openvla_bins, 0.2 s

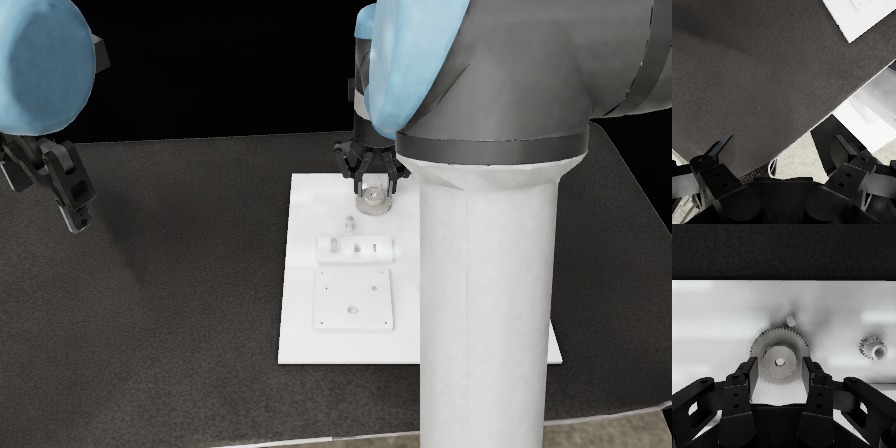R 64 -62 992, 0 70 71, 100 0 0, 40. L -278 -22 587, -2 69 72, 80 45 -41, 85. Camera 717, 0 -70 -72

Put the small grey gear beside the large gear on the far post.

128 128 128 128 128 128 120 128 128 128 128 128 128 255
